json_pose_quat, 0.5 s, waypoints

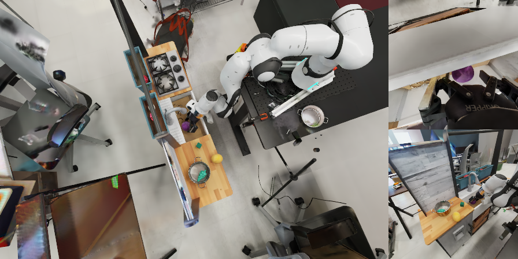R 690 18 -67, 49 17 -85, 9 96 25, 89. Camera 733 306 1244, -6 -19 -98, -96 29 0
{"arm": {"position": [0.690, 0.018, -0.067], "rotation": [0.247, 0.078, 0.960, 0.110], "gripper": 0.089}}

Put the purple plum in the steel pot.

{"arm": {"position": [0.695, 0.013, -0.073], "rotation": [0.247, 0.073, 0.960, 0.111], "gripper": 0.049}}
